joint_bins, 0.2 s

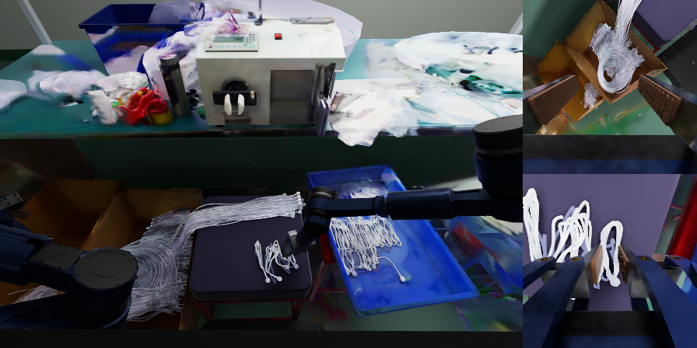R joints -30 87 -53 60 45 59, 429 -102 -201, 23 10 -97, 26 -96 -4, 21. L joints 25 137 146 45 -108 -61, 324 527 146, 30 0 -95, -64 -75 -20, 75. Torso joints 60. Base. Camera 21 1 651, 69 0 -73, 0 -100 0

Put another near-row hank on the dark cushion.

128 127 125 128 129 129 73 128 128 128 128 128 128 254 128 128 128 128
